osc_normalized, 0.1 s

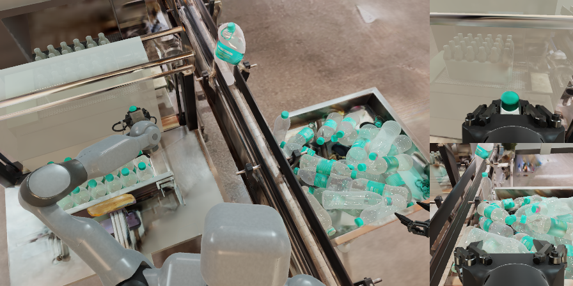R 287 -575 306, 71 39 -59, 47 -88 -3, 89. L 667 378 243, 76 41 -50, 49 -87 3, 30. Camera -127 5 1296, 53 3 -85, 6 -100 0

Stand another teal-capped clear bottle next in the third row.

[0.000, 0.000, 0.000, 0.000, 0.000, 0.000, -1.00, -0.127, 0.187, -0.164, 0.001, 0.017, 0.072, 1.00]
